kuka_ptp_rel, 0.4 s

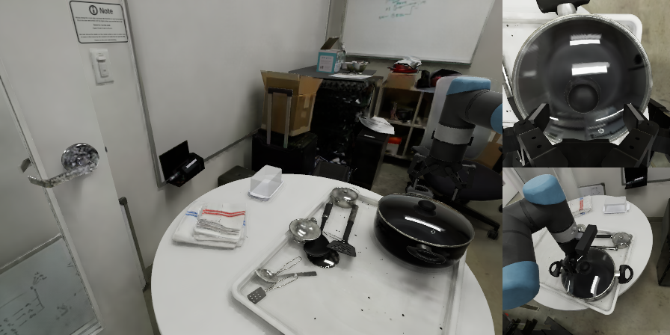R joints -216 -62 112 -138 -91 47, 511 -217 198, -4 0 -100, -99 -12 4, 85. Camera 432 600 604, 61 -64 -47, -71 -70 2

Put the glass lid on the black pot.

PTP_REL {A1 0.00, A2 -0.83, A3 -0.28, A4 1.11, A5 0.00, A6 -0.01}
GRIP(85.0)
